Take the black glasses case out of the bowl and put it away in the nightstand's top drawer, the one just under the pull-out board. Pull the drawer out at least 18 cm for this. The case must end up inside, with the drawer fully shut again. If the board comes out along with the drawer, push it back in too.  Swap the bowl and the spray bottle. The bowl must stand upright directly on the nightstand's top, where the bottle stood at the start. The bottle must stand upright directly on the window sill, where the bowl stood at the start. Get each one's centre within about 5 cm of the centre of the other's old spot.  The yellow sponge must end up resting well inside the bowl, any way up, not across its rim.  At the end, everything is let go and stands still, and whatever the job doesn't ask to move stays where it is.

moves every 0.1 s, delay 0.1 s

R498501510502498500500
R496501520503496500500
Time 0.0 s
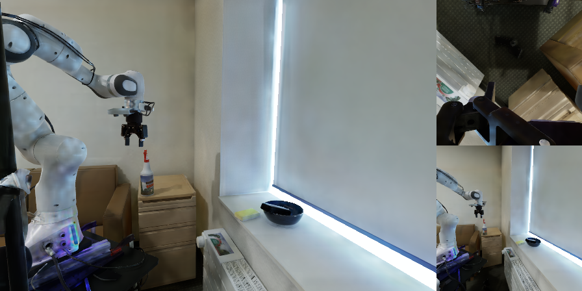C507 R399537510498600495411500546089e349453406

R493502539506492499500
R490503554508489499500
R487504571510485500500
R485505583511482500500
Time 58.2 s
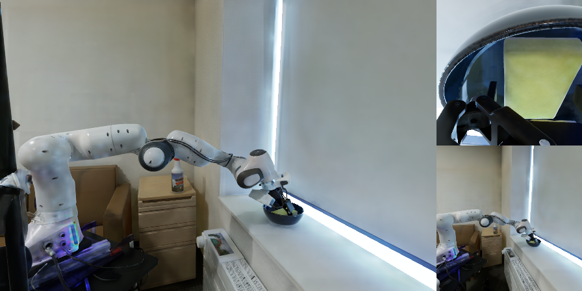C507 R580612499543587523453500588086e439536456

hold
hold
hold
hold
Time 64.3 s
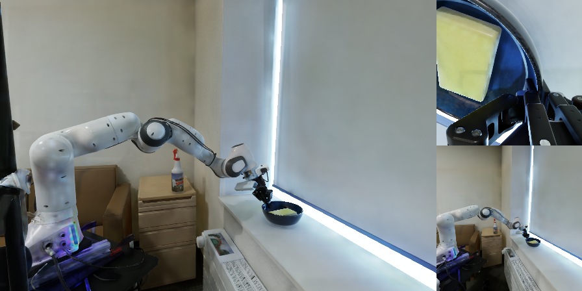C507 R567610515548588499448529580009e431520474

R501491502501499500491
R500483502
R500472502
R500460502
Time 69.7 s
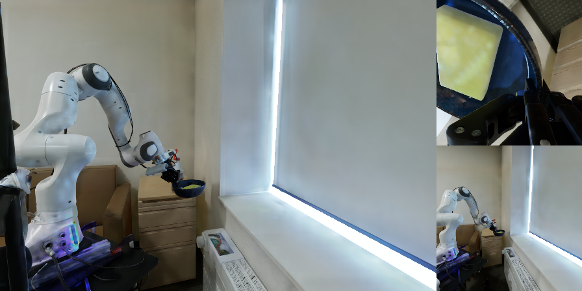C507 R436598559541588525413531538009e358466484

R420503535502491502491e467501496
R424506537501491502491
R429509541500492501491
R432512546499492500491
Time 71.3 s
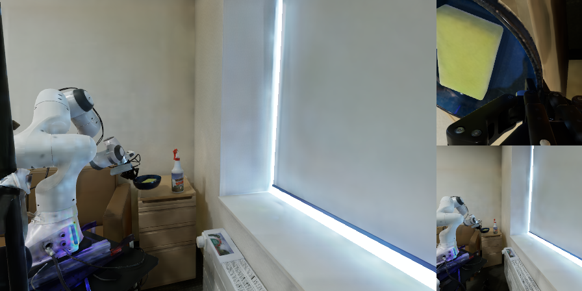C507 R359611616528587541405530502009e331490498

R499532503498502502491
R499526501499502503491
R498516501500502503491
R497508501500502503491
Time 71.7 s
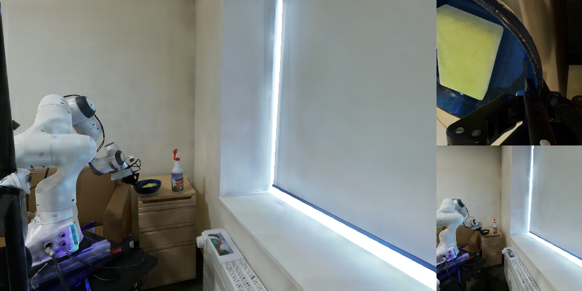C507 R359619618529587540405531501009e330496501

R497504501500502503531
R497504500500502503531
R497505498500502503530
R498508494499502503521
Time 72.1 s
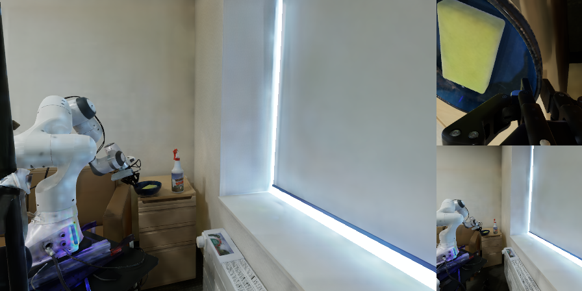C507 R359619620529587541405531501028e330498502

R499510491499502503512
R499511491499502503500
R499511491499502503500
R498511490498502503500
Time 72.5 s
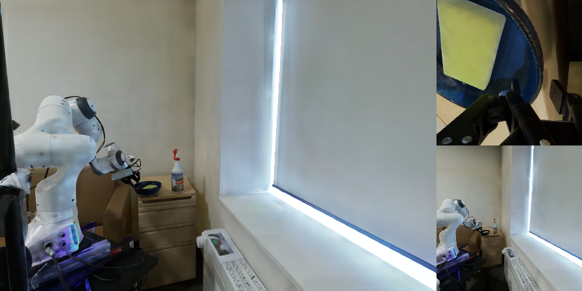C507 R359619620529587541405531502040e330498502

R498511490498502503500
R498509492499501503500
R498505495
R499501497
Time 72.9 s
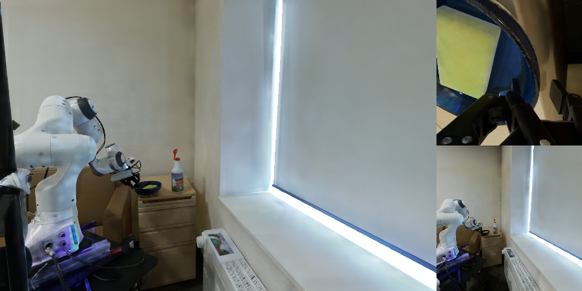C507 R359621618527588540404529503040e331498502

hold
R499498500
R499498500
R499498499
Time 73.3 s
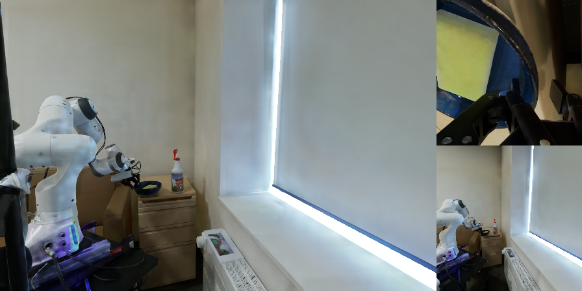C507 R358622618527588540404528503040e331498502

R500498499
R500498499
R500498499
R500498499
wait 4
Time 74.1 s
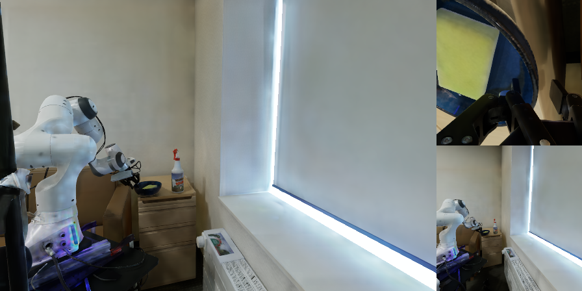C507 R358621618527588540404528503040e331497502

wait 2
R497491496
R495482492
R492463485
R490447479
R499428477500501501525
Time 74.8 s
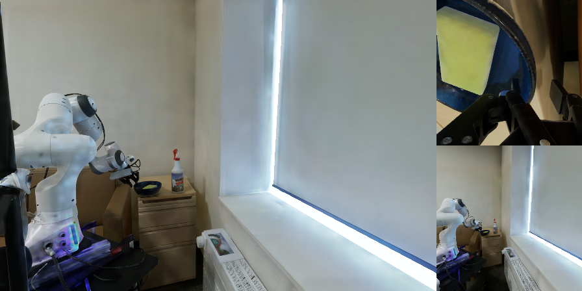C507 R357614617525588541404527502040e332491498

R508415475500502502525
R519408475500502504522
R525406476500502505512
R529407477500502505500
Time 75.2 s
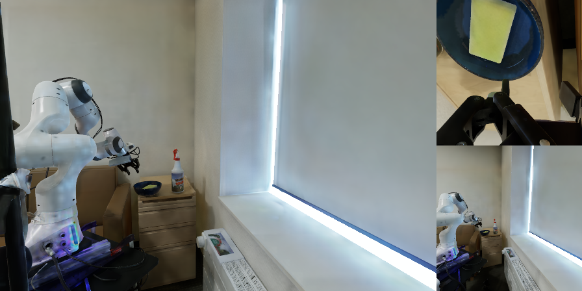C507 R360588614522587544403523505065e336475488

R531409479500502505500
R540416485500501505500
R549423491501501506500
R563436500501502506500
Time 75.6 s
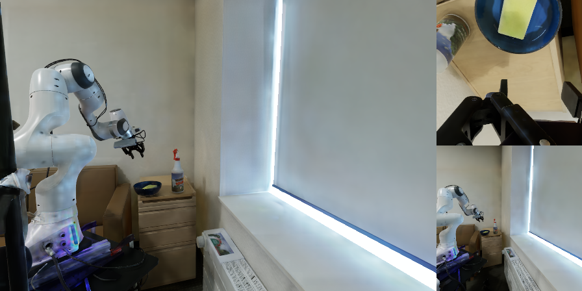C507 R369564611518587545402517506064e345462477

R573447507502502507500
R578461517502502507500
R581471525502502506500
R581484532502502506500
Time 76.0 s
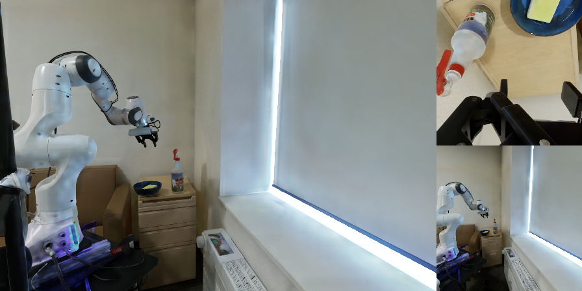C507 R391547611511587548401508508064e357458472

R581493538502502505500
R573503539501502504500
R566509540500502503500e528536547
R548512536e524533540
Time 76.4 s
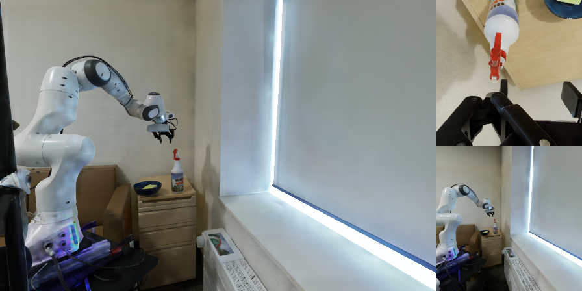C507 R418542617506586551401501510064e365462479

R535511531
R520510524
R510508519
R504507515
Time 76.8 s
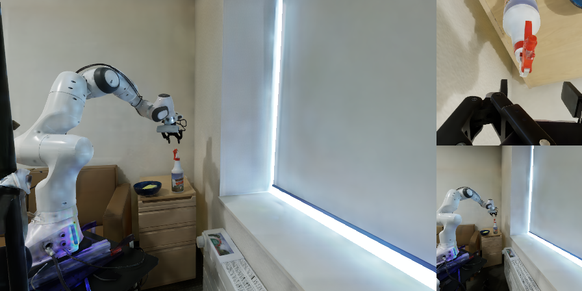C507 R426543622506586551401500511064e370466484

R502507512
R503507509
R504508508
R505507507
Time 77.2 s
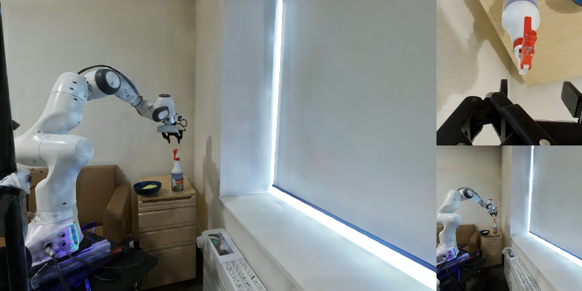C507 R425544623505586551400500510064e370468486

R505505506
R503502504
R502499501
R500498500
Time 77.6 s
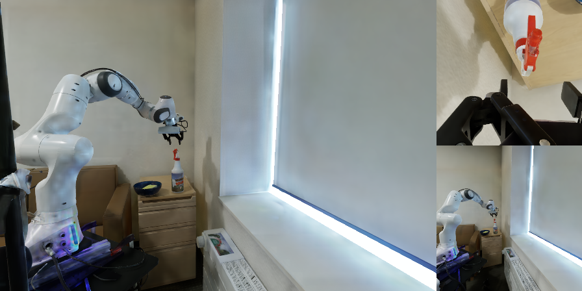C507 R427545625506586550401501510064e371470488

R499497498
R499498498
R498500498
R498500498
